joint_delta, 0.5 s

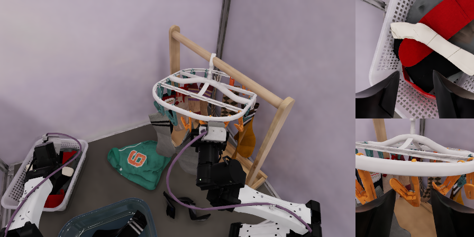R joints 49 55 58 42 71 -44, 269 -273 463, 86 -46 20, -47 -88 1, 50. L joints -7 113 95 -22 -25 17, 531 324 170, 73 33 -59, 0 -87 -48, 50. Camera -121 -16 1013, 62 -24 -74, -38 -93 -1

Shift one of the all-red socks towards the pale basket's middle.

R500500500500500500501 L514554628280449207513
